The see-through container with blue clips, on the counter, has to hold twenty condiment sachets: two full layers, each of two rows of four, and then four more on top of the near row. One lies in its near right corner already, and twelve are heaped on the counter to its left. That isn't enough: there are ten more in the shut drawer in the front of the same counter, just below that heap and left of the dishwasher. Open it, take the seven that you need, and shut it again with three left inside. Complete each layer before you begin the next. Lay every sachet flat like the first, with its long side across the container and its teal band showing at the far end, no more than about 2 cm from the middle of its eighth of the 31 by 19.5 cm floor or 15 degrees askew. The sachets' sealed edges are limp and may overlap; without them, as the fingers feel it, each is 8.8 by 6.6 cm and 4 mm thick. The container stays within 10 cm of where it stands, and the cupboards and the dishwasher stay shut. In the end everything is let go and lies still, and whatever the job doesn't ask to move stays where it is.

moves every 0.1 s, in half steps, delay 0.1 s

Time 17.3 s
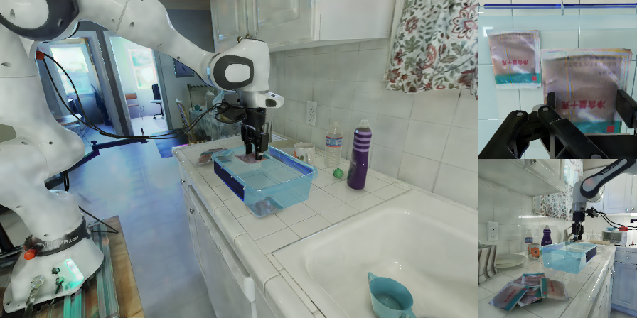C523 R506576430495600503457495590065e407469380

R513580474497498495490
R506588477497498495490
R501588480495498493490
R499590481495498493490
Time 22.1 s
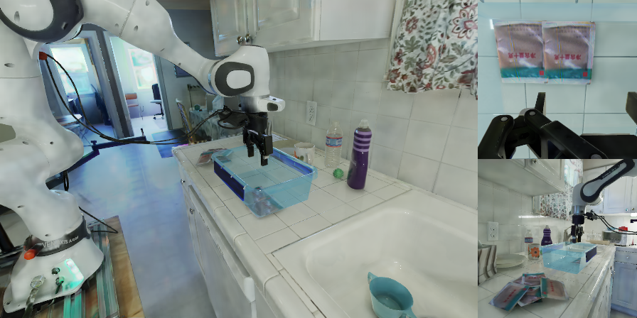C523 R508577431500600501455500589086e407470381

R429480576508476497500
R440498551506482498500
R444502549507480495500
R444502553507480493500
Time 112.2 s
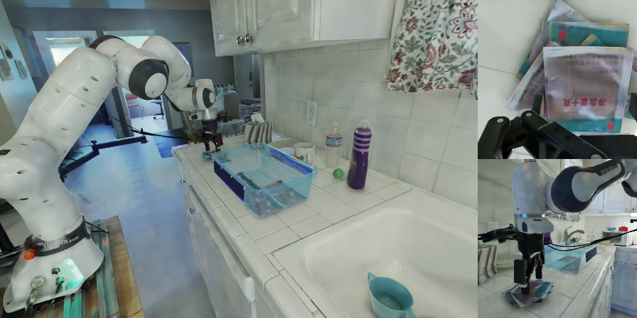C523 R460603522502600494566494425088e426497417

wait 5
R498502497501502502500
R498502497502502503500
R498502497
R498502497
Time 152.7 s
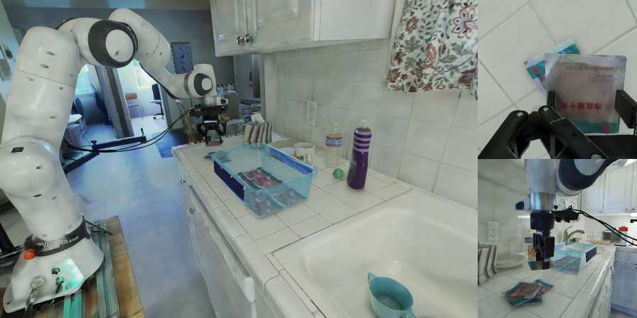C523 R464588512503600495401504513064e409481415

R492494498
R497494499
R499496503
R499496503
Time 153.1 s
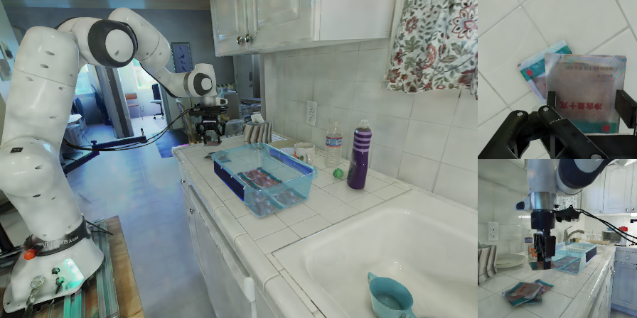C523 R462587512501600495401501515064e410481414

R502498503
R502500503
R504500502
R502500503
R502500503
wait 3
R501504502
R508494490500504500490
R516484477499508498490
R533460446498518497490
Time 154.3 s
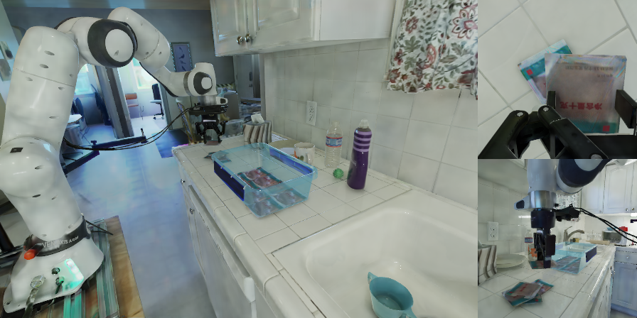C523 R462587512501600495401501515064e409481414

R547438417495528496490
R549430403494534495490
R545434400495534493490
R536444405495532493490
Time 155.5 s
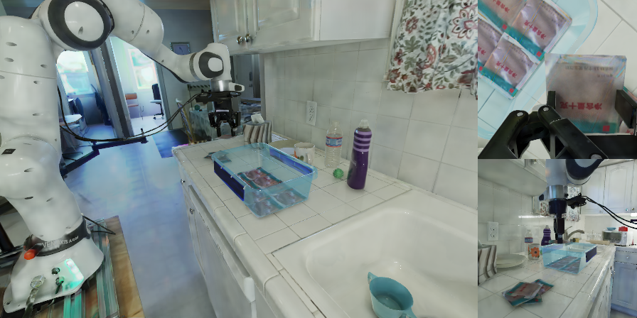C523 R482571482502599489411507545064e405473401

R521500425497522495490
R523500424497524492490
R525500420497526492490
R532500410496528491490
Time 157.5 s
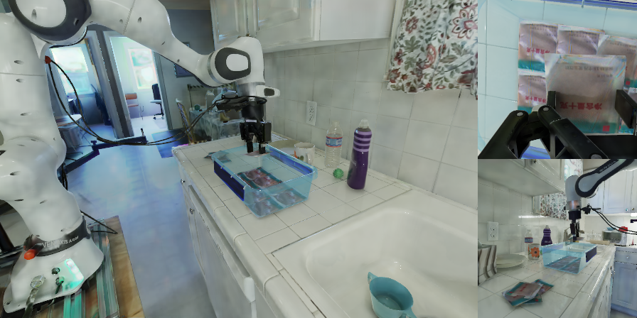C523 R509572430503598481447518583064e405470390

R527524430494518487490
R519544443495512489490
R513566452496506491490
R509586453496504491490
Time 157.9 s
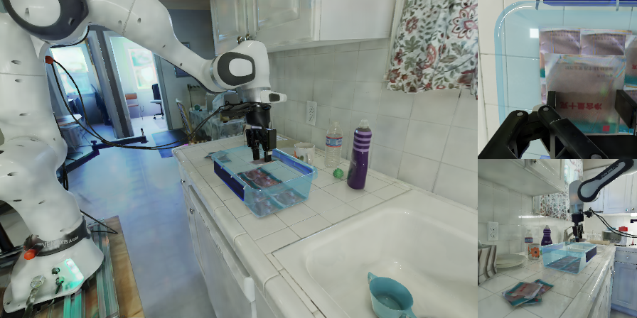C523 R513575420504598479454520586064e406470389

R507572461497502492490
R504576463495502493490
R503574469497500492490
R501574470497500492490
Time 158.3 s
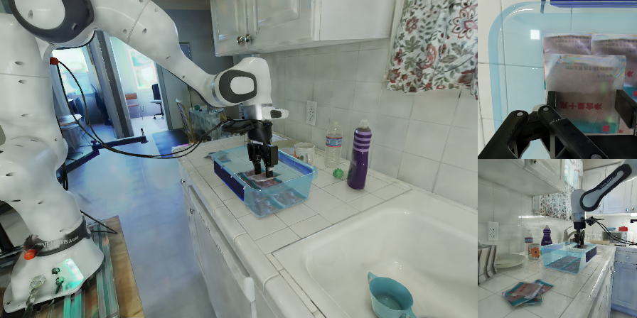C523 R513586415504598479455520587064e409471389

R500570471497500492490
R501550477497502492490
R504542481497502492490
R503536483497502492490
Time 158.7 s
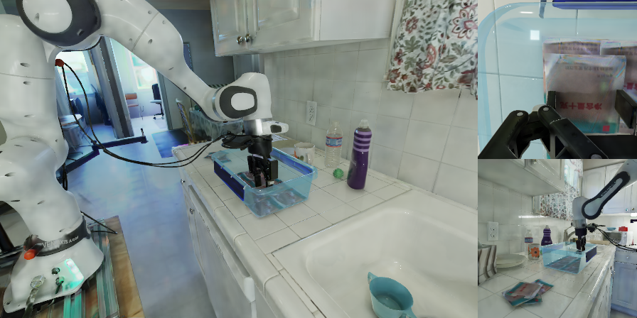C523 R512596412504598479455520587064e412473389

R504534485497500492490
R504532485497500492490
R504530485497500492490
R504528485495500493490
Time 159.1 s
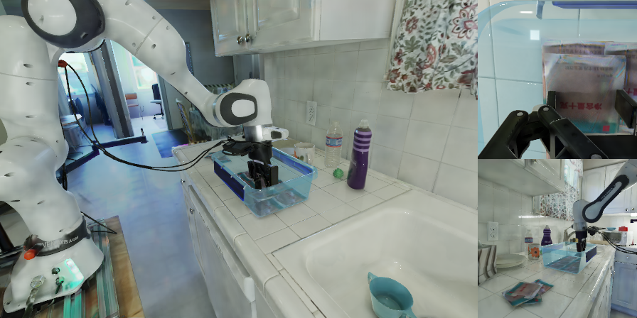C523 R512600411504598479455520587064e414474389

R504526485495502493490
R504526488497502492490
R504522488497500492490
R504516488497500492490
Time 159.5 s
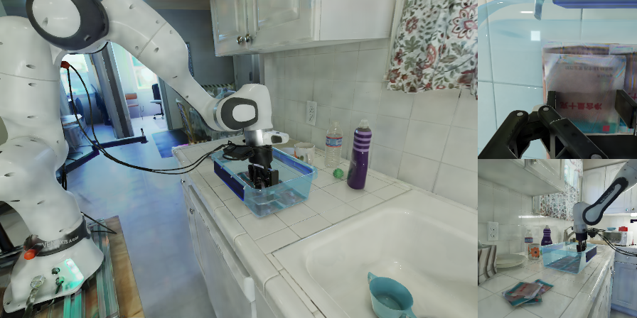C523 R513603410504598479455521587064e415475389

R503512491497500492490
R503508491497500492490
R502506492497500492490
R502506492498500494490
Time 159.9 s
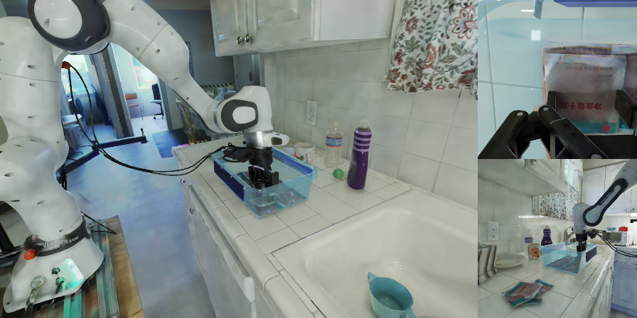C523 R513604410505598478455521587064e416475390

R500506493
R499502496
hold
hold
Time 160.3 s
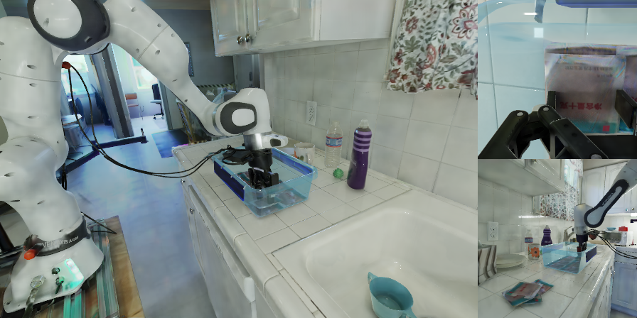C523 R513605409507597478455523586064e416475389

hold
R499496498
R499496498
R499496498
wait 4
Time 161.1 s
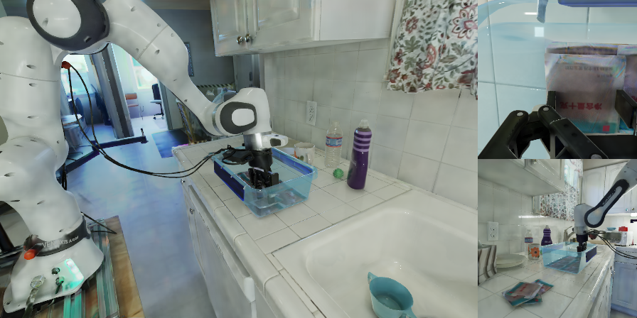C523 R513604409507597478455523586064e415475389

hold
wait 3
R498500501500500500514
R498500501500500500508
R498500501500500500508
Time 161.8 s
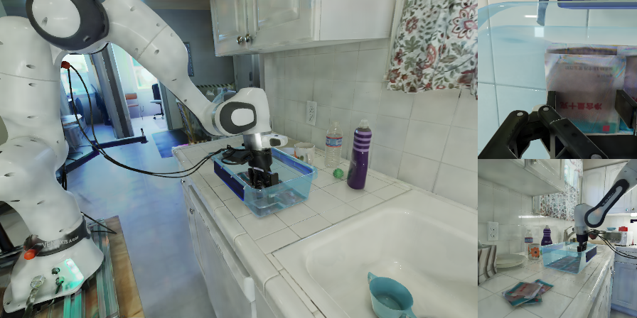C523 R513604409507597478455523586068e415475389

hold
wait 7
R501484504
R500468510
R500428522
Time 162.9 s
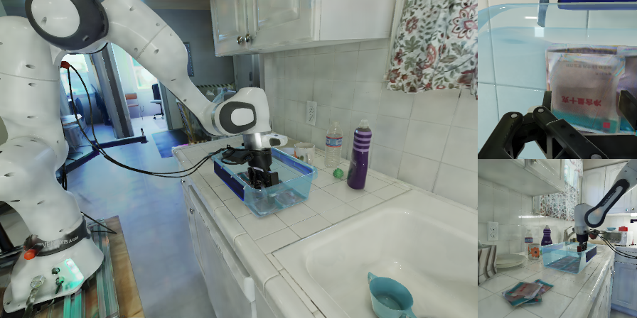C523 R513604409507597478455523586072e414475389

R500392532
R502364545
R504348555
R490366580503500505516
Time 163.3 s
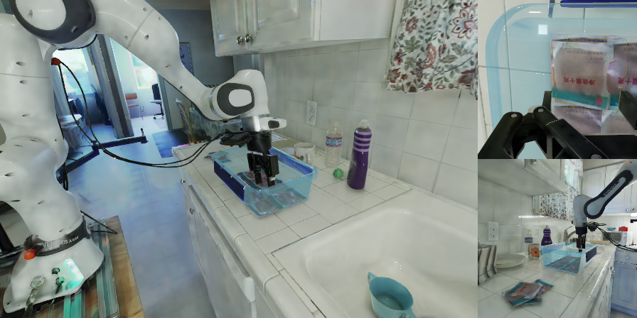C523 R514589412509597476456525586072e409471388

R478388602505498507516
R469434609506496508513
R464468610507496510500
R462492604507496510500
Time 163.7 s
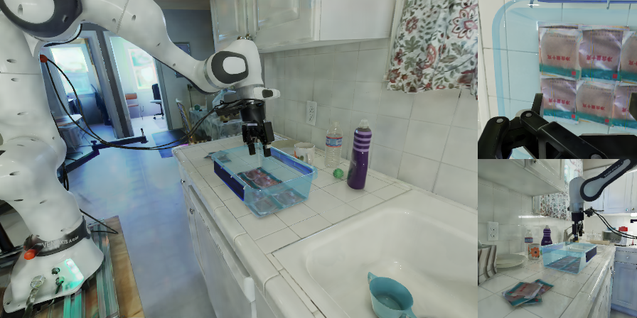C523 R510572425510597477454525585088e402469389

R474504574506498508500
R474504574506498508500
R473504580506498508500
R467504593506498508500
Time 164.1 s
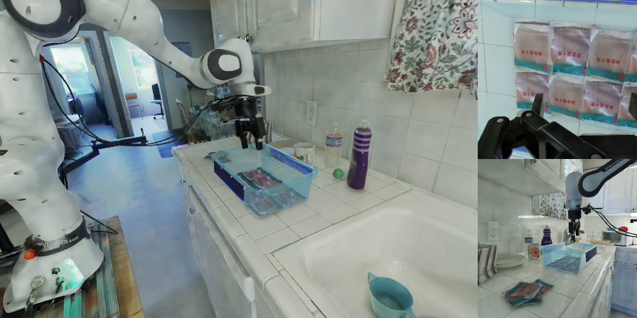C523 R505571436510597479450523584088e401468391

R475504580506500508500
R475506583506500508500
R474506586505500511500
R469508597505498511500
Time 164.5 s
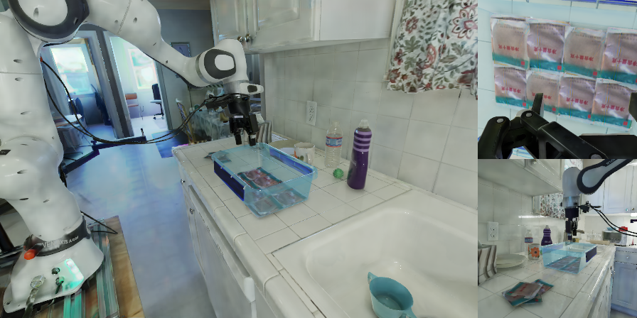C523 R500570447509598481448521583088e401469393

R476508582504500509500
R474508586506498508500
R474508589507498510500
R469506599507498510500
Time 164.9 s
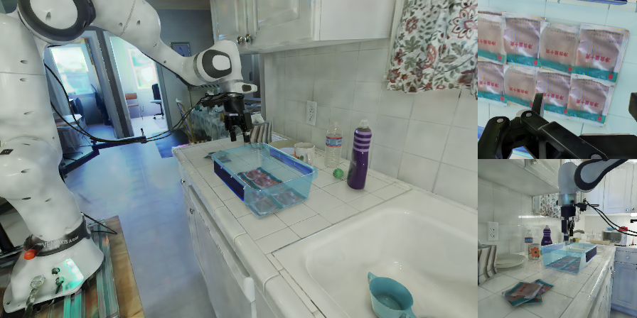C523 R495571458509598482445520581088e401469395

R476506582505500511500
R474506586504500509500
R472508590505498511500
R467508600505498511500
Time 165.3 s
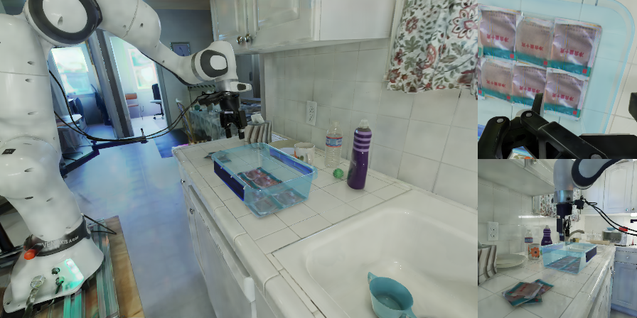C523 R491570468509598484443518580088e402471398

R475508583505500511500
R474510586504500509500
R472514590505498511500
R466516599505498511500
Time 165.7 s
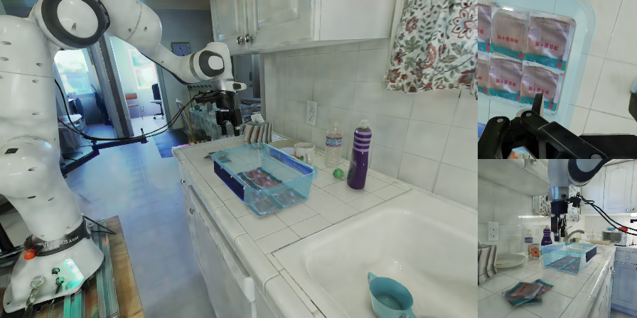C523 R486570479508599486440516579088e403472402

R472514583505500511500
R473524584504500509500
R472532585505498511500
R468540595505498511500
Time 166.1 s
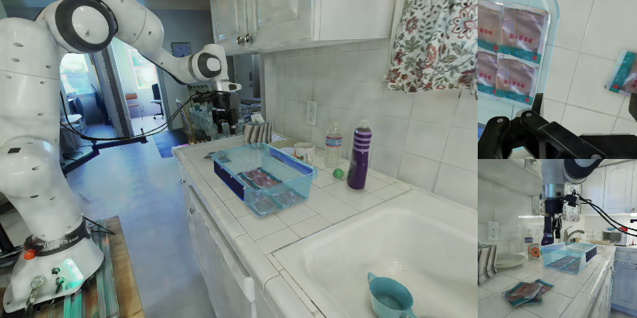C523 R481572489507599488438514577088e405474406

R477536579504498509500
R478544581504498509500
R478552581506498508500
R478560588506498508500
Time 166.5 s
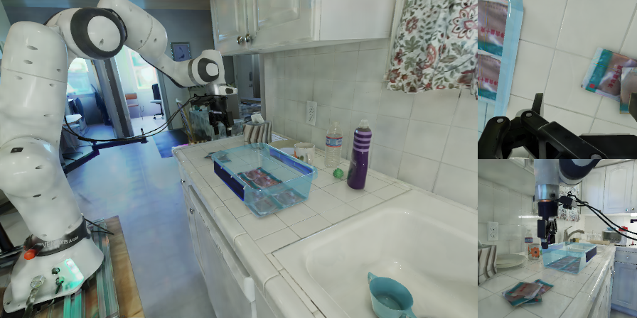C523 R476576499506599489436512576088e407478410

R484552575505498507500
R486556578506498505500
R485558581506498505500
R483562587505496504500
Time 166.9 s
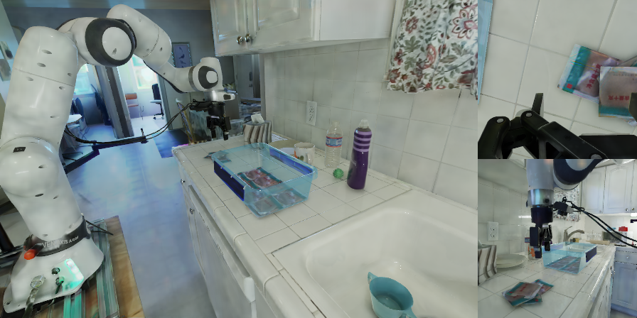C523 R472583508504600491434509574088e409482415

R488552574
R488560574504498502500
R493566571504498502500
R493568568
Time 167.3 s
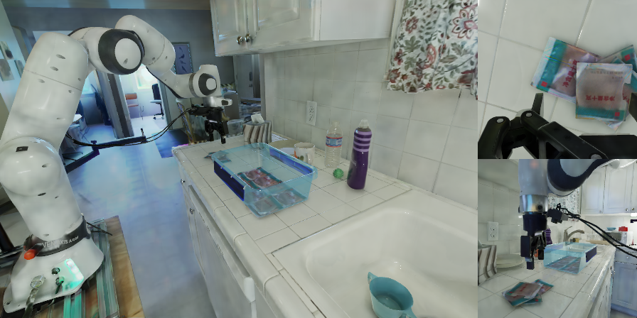C523 R468590516503600492431507572088e411487420

R494566562504498502500
R500550549
R505544538
R509540528
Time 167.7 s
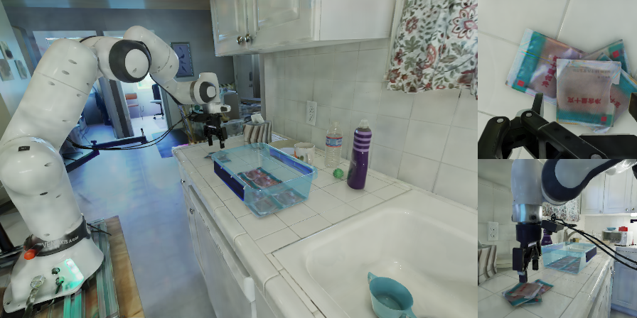C523 R465597522502600494430506571088e413491424

R509540523
R508540522
R506538520
R506536520
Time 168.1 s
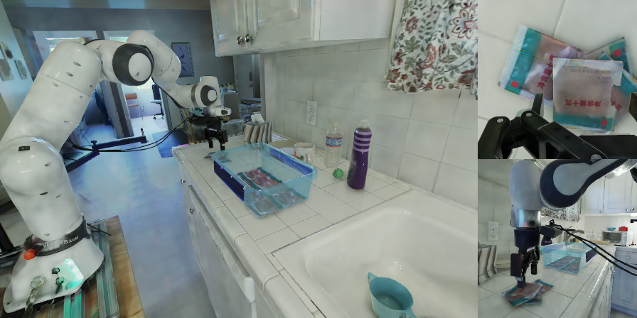C523 R465601523502600494430506571088e414493425

R506536520
R506536520
R508532519
R507526517
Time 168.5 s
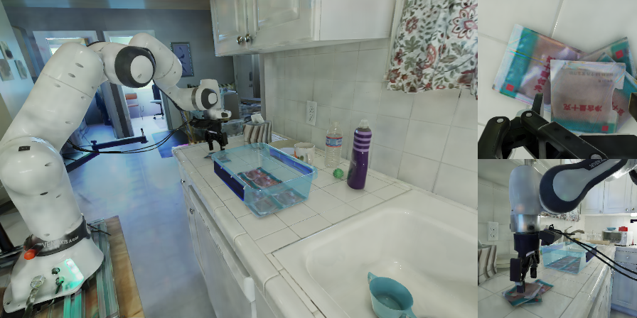C523 R465604523502600494430505571088e415495426

R509520516
R509516516
R509514516
R509516516
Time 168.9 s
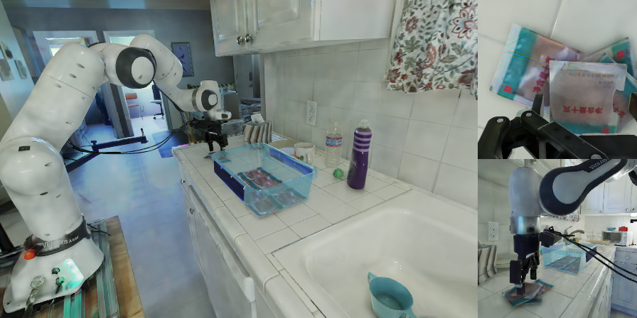C523 R465605524502600494430505571088e415495427

R507516514
R505512511
R505506507
hold
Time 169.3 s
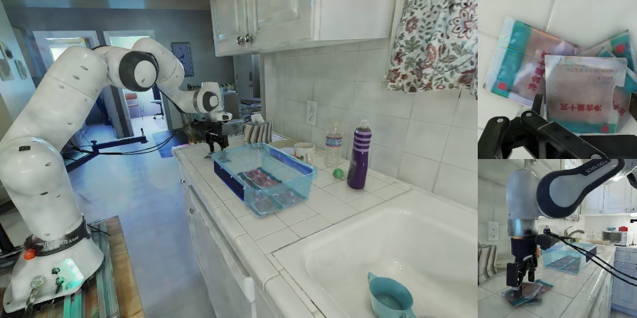C523 R466607526502600495430505572088e416497428

hold
R499496496
R498498494
R498498494
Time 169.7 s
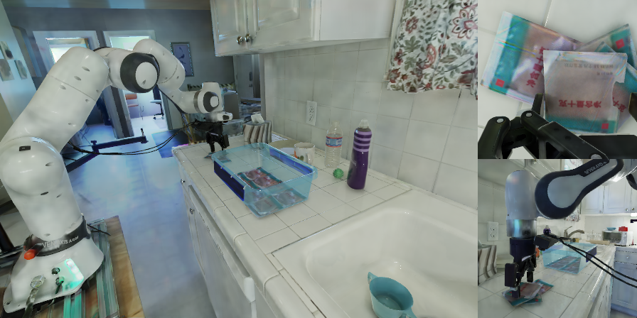C523 R466607526502600495431505572088e416498428

R498498494
R498498494
R497498495
R497498495
R497498495
R496496491
R495496489498502501500
R495496489498502501468
R495496489498502501468
R495496489498502501470
R496496491498502501480
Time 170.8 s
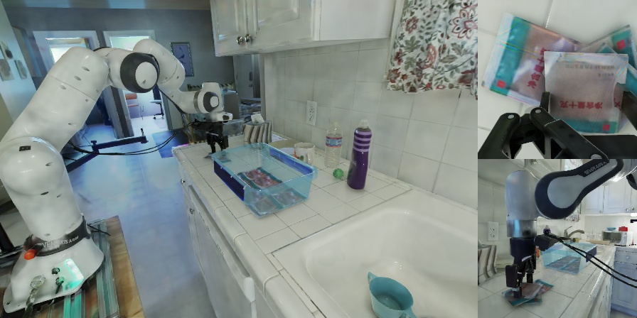C523 R466607526502600494431505572071e416498428

R496498491498502501490
R495500493500500500491
R495500496501500502491
R496500498501500502491
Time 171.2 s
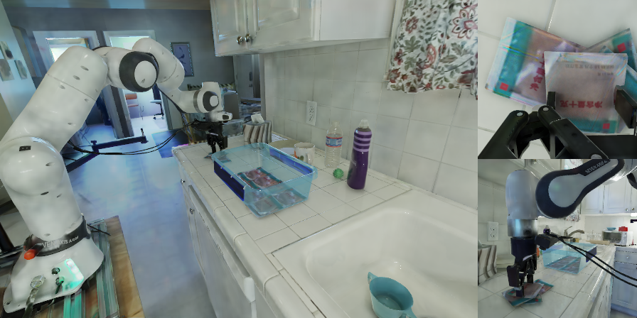C523 R466607525502600493431506572064e416497428

hold
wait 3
R501490504
R499478503
R492450491503506501490
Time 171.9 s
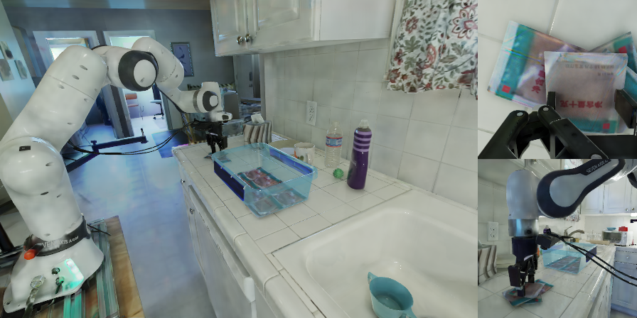C523 R466606524502600493431506573064e415496427

R485424479503512501490
R473408458503522501490
R463400440503528501490
R462418441501524502490
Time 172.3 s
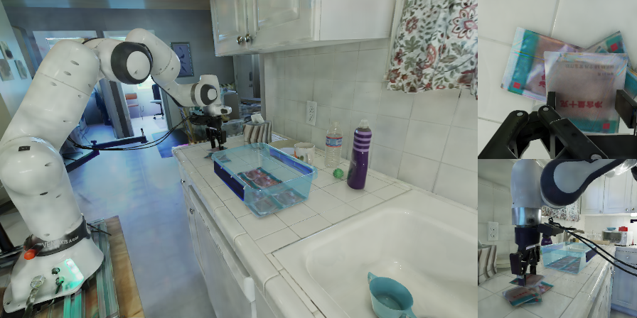C523 R466597522502600496437505578064e413491424

R466438448499518503490
R473466465499510503490
R479486480499506503490
R485498493
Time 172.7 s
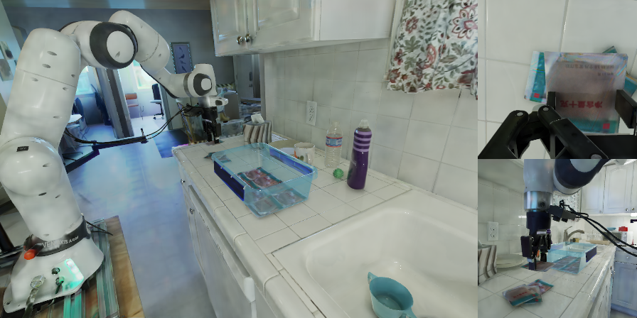C523 R463587515502600496444504583064e408482417

R488502501
R492500506
R494498509
R494496509
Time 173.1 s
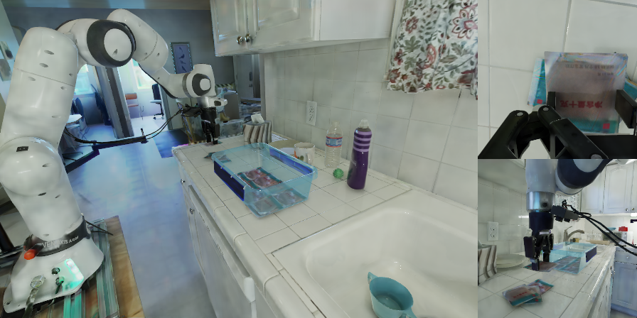C523 R461588514501600495445505584064e407481416

R497498507
R499498506
R502498503
R502498503
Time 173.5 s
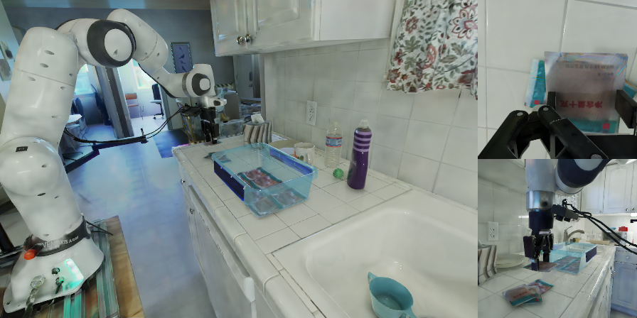C523 R461587515501600496445504584064e408481416

R502498503
R502500503
R502498503
R502500503
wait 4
R508494487
R515484475
R527470452500502500490
R535456434
R535448417
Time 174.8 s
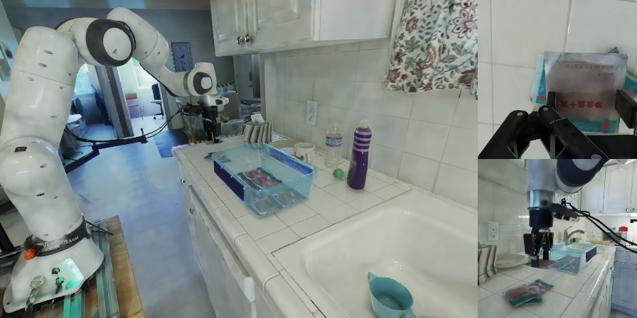C523 R464585513501600497447503585064e408481415

R520460428
R517462423498498501490
R516466418
R522464409498500501490
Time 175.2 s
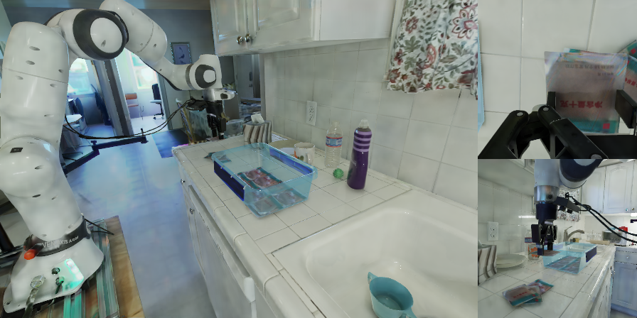C523 R470579505501600498448502585064e407477409

R517470420
R521474415
R523478411500498500490
R529482402
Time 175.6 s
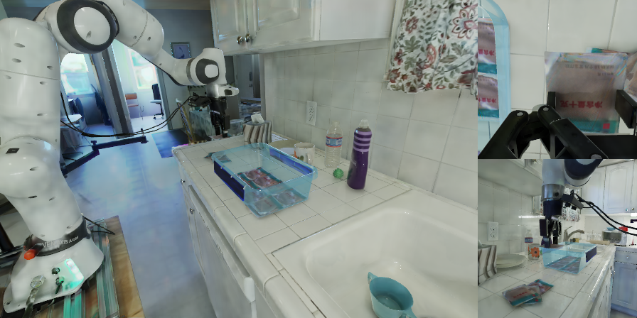C523 R476574495501600498449502586064e405474404

R522486416
R524492415499500498490
R526496414
R530500406
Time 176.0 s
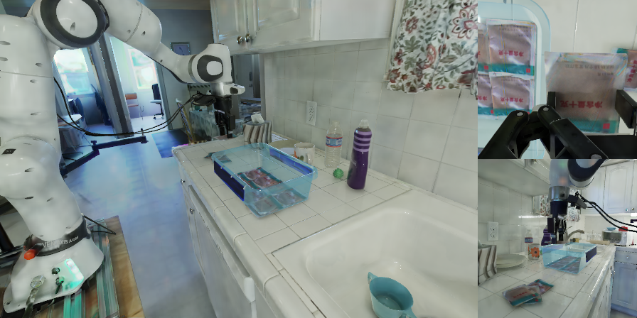C523 R481572484500600498451502587064e403472400

R524500422502498499490
R527500420
R529500419503500498490
R533500411
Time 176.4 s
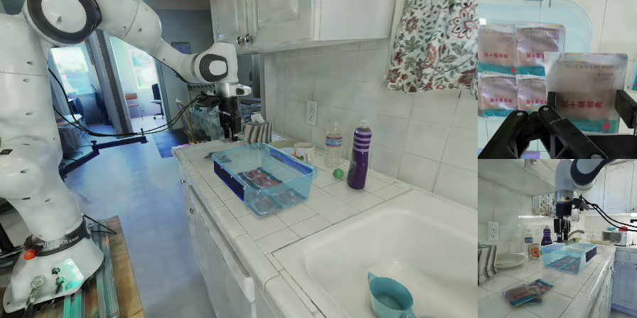C523 R487572473500600498452501588064e402470397

R525500427
R526500426
R530500423503498498490
R534500416
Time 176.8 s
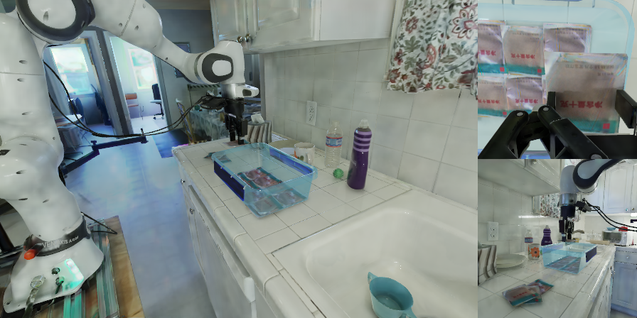C523 R493572462500600499453501588064e402469394

R528500427
R528502425503500498490
R530502423
R534502416
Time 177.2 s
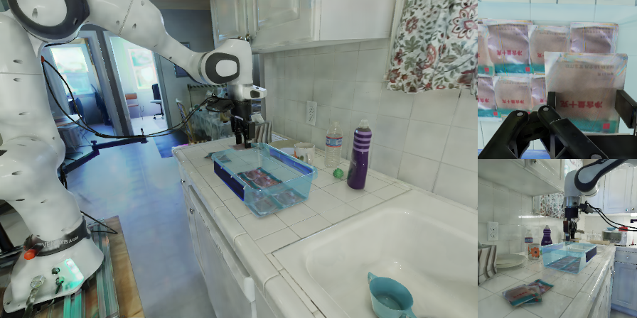C523 R499572451499600499454500589064e402469391

R527500430
R527506430503498498490
R528512427503500498490
R532518420
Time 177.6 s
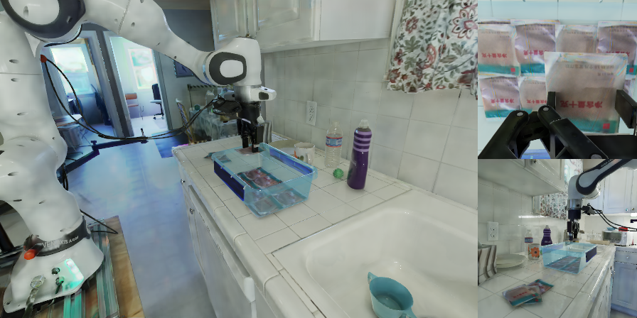C523 R505573441499600500455500589064e403469389

R524518432
R512542448
R504566463
R499590467
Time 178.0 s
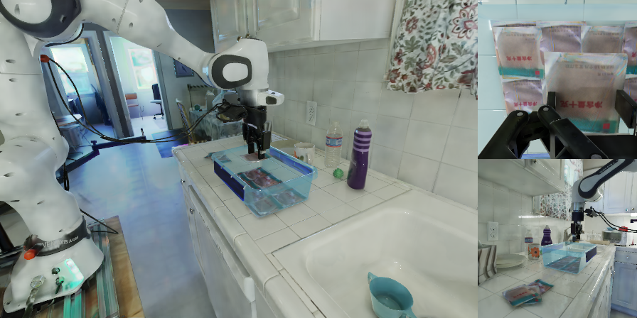C523 R508575431500600501457499590064e404469387

R497576475
R494580480
R491578484
R489580488
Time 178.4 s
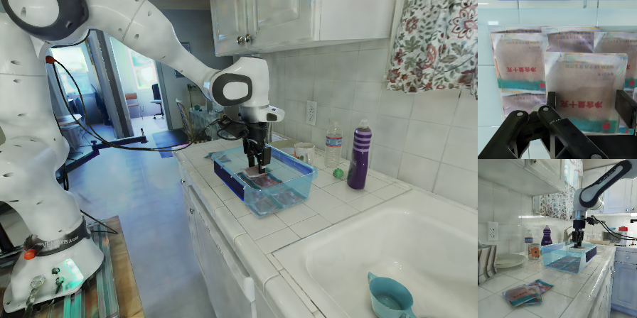C523 R508587428499600501456499590064e407470388

R488576489
R492554488
R495544489
R496536491
